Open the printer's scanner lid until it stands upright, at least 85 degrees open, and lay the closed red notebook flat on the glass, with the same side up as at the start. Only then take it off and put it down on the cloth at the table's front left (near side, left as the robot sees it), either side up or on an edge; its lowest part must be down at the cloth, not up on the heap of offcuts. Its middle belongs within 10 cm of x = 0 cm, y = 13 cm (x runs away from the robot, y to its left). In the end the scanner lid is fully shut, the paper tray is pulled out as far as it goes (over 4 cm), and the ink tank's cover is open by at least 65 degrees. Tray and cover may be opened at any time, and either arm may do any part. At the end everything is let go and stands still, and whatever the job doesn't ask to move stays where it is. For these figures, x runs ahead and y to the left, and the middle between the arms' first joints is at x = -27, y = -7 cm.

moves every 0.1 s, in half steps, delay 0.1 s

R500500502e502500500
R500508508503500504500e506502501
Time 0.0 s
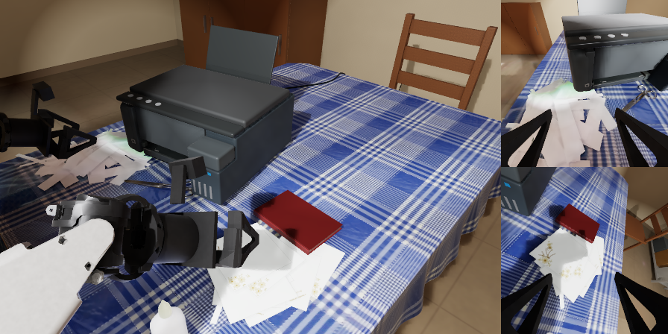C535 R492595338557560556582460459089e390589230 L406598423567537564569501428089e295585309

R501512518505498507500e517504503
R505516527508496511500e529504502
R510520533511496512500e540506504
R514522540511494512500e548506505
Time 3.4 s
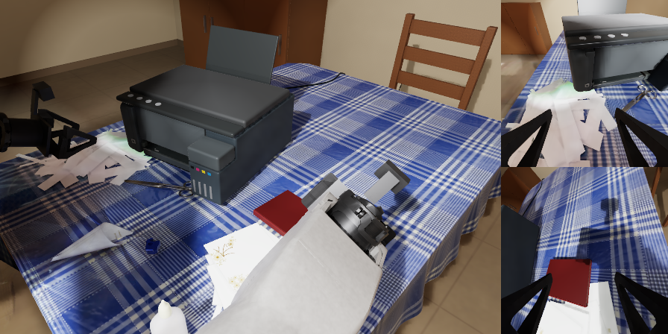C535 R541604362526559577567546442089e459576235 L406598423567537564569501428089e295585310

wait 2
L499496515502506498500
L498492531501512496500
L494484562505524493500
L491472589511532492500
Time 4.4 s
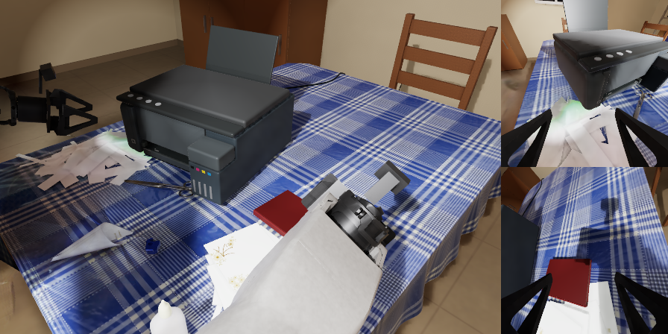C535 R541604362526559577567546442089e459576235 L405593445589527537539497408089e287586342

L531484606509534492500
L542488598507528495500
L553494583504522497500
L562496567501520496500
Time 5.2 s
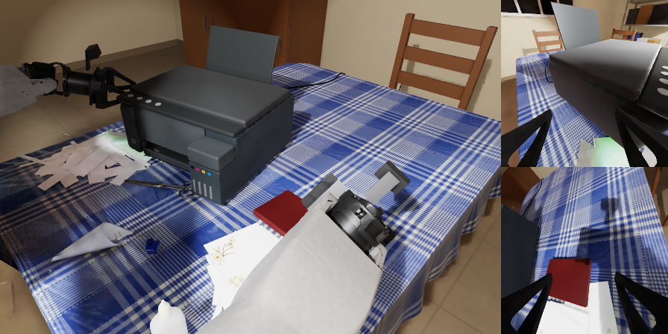C535 R541604362526559577567546442089e459576235 L424591469597520514514501401089e301584378

L522502500
L522504498
L517504495
L515502491
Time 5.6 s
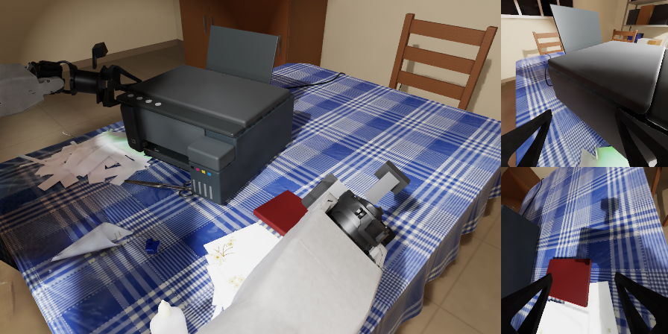C535 R541604362526559577567546442089e459576235 L426591471597520515515501401089e303585379

L512504489
L512504489
L512504489
L512504489
L512504489
L512504489
L512504489
L512504489
L512504489
L512504489
L512504489
L509496492
L505486493
L507476493
L507468493
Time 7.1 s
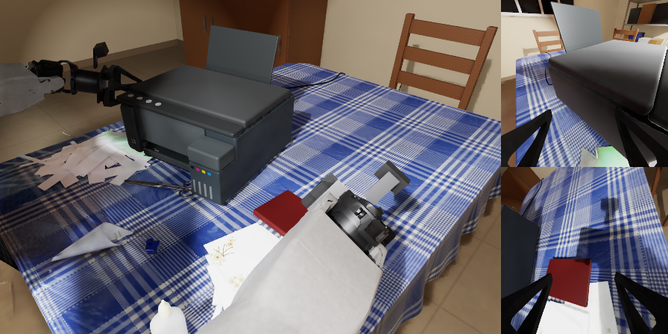C535 R541604362526559577567546442089e459576235 L425591471596522515516500401089e303585379

L509456492
L511448492501504494500
L513434493502504487500
L515422495503504483500
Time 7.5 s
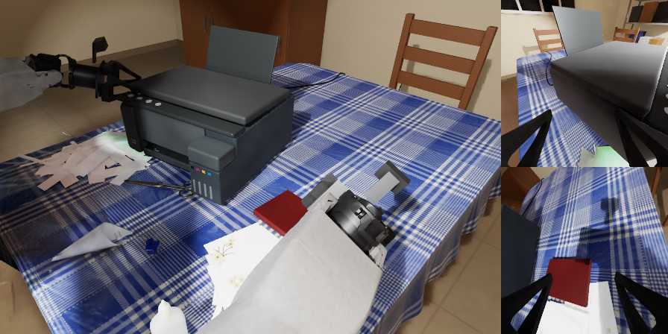C535 R541604362526559577567546442089e459576235 L425586470596522515516500401089e303584379

L520410498504500481500
L525404501504498479500
L530400508504492477500
L531400514504486479500
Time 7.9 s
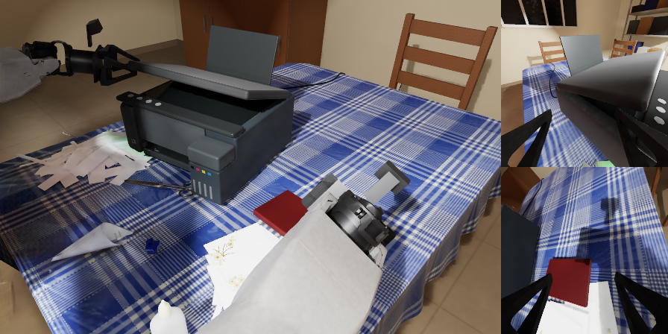C535 R541604362526559577567546442089e459576235 L427573473597512519519500402089e307585380

L535404524504484487500
L536406530501484494500
L537410542502482500500
L538412550502482502500
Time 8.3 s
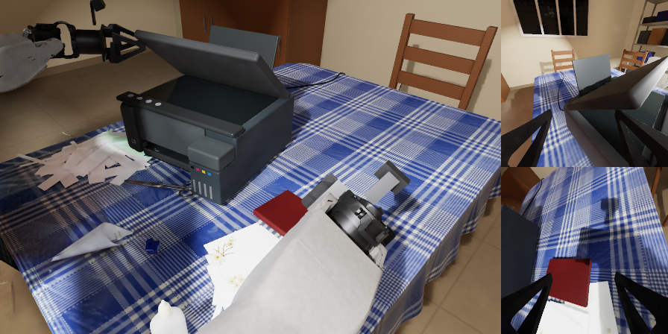C535 R541604362526559577567546442089e459576235 L433559479595510531531499405089e315585383

L542426557501482504500
L542434561501482504500
L543448563500482502500
L542458561498482502500
